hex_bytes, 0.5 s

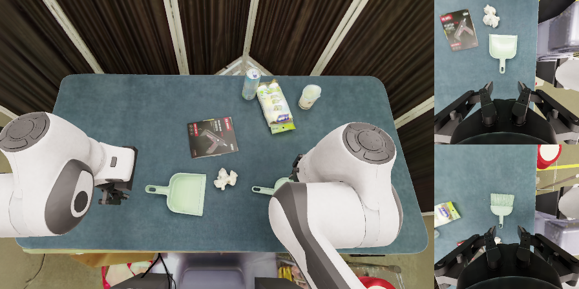R 209 624 121, 0 100 0, -9 0 -100, 52. L -242 621 135, 7 100 -1, -3 0 -100, 60. Camera 838, 0 93 37, 100 0 0

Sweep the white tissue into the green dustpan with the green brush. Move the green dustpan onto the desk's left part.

6B5724ACC7FC80287963683E765ADA7F48698364B4
